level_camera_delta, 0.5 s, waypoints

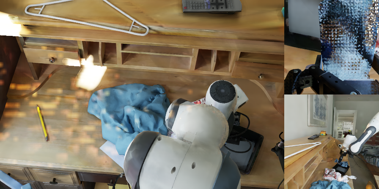R 259 1203 689, 14 95 26, -97 8 23, 81. Camera 1352, 0 83 56, 100 0 0

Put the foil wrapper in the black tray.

R589542495521523494460
